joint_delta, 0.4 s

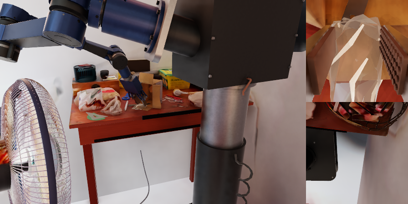R joints -158 -138 -112 84 -112 133, 333 -426 259, 2 1 -100, 0 -100 -1, 75. L joints 18 47 -109 -55 37 -37, 445 98 27, 29 -46 -84, -85 -53 0, 35. Camera -552 466 405, 86 -38 -33, -40 -92 0

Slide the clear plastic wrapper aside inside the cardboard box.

L487559543517522450501
